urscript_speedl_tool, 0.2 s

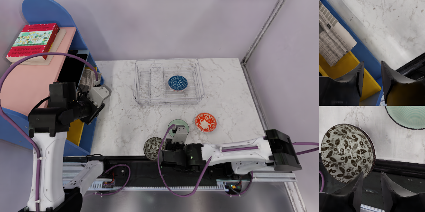R 21 763 184, -27 78 57, 95 31 4, 30. L -287 575 309, 18 78 60, 71 32 -62, 29. Camera 858, -2 87 50, 100 3 0

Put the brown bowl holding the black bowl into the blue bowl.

speedl(in_tool([-0.005, 0.018, 0.102, 0.00, 0.01, 0.01]), a=5) # right
rq_move(165) # right
speedl(in_tool([0.000, 0.000, 0.000, 0.00, 0.00, 0.00]), a=5) # left
rq_move(166) # left
